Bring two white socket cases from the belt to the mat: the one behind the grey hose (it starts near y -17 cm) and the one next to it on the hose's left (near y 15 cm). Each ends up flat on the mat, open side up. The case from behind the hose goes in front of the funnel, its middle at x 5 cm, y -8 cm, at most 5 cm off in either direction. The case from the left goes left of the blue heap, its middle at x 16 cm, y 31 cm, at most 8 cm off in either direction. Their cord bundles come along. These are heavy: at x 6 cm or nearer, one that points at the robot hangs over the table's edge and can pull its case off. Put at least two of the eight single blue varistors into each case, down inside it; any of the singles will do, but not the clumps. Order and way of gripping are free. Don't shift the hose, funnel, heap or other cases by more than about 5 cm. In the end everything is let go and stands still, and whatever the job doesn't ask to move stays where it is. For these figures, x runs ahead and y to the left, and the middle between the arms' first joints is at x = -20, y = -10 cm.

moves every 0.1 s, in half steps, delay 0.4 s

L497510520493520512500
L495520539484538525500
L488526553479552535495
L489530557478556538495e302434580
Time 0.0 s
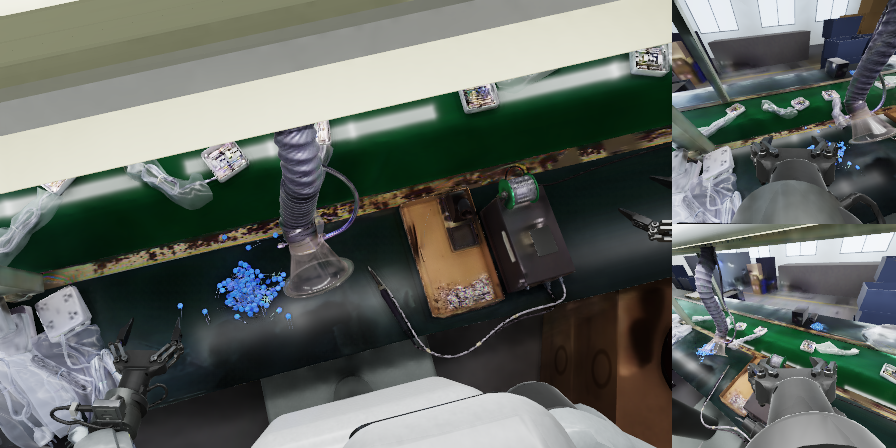C577 R634714317443557559573504568090e643690190 L412751264498560580600504499090e446706125

L484530561478558538494e307416604
L486534558476558538500
L484534559476558540495
L484534559476560540500
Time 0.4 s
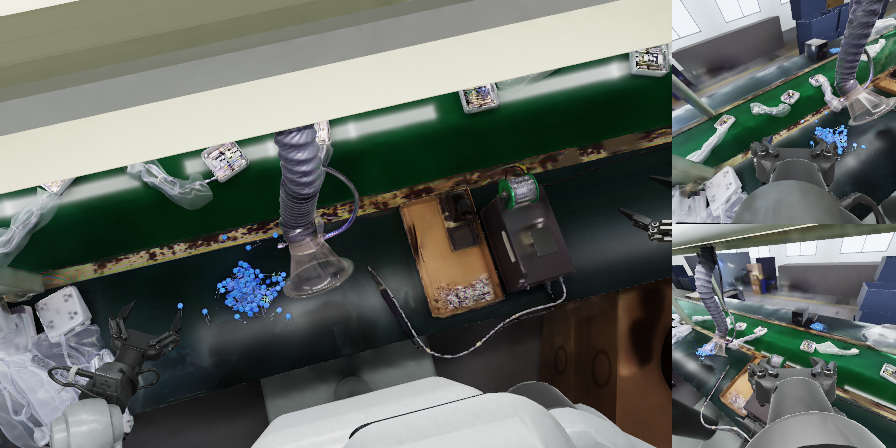C577 R634714317443557559573504568090e643690190 L411755272508569572593521470087e422701133

L481534557474558541494
L477532559474556541500
L475534557475558543494
L475540559475560543500
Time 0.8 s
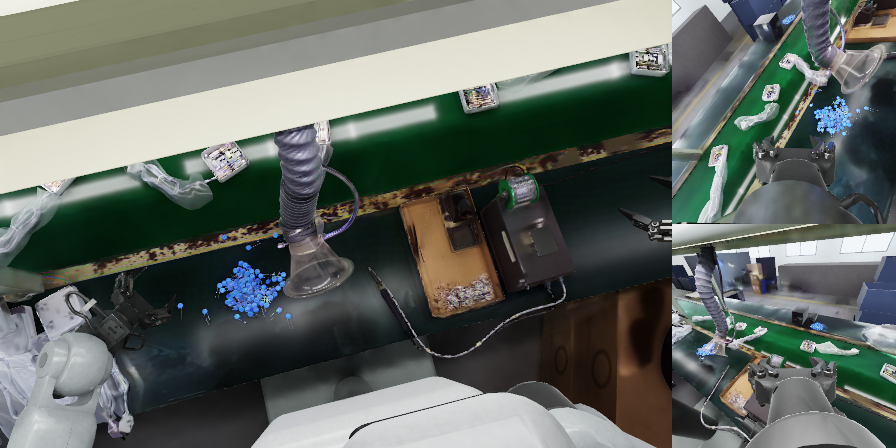C577 R634714317443557559573504568090e643690190 L410761284514583554563535431082e389680160

L479542571474558541494
L476542582476558540500
L475548601478556538495
L472554612479552535500
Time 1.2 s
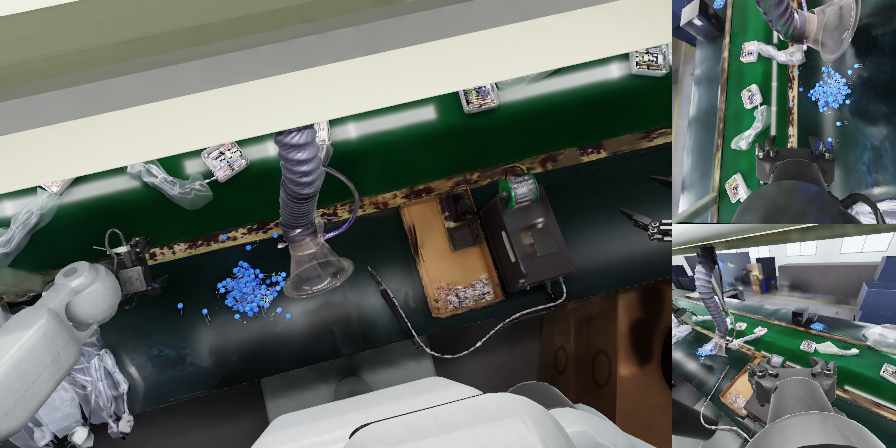C577 R634714317443557559573504568090e643690190 L407767297507594534518532407076e379644205

L470556625485538527500
L468556626491524519500
L465556625496516514500
L469552623497512511500
